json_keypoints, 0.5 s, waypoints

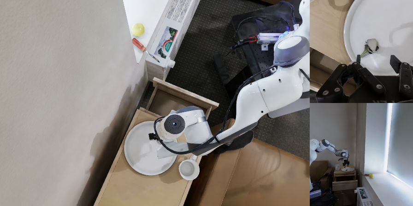R 745 236 277, 11 3 -99, 99 -9 11, 66. Camera 797 292 1451, -5 -18 -98, -96 29 0
{"arm": {"points": [731.4, 231.7, 395.9, 702.2, 239.9, 272.1, 787.7, 231.8, 281.5]}}

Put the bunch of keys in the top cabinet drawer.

{"arm": {"points": [740.9, 241.9, 339.3, 711.7, 249.4, 215.5, 797.1, 243.1, 224.9]}}
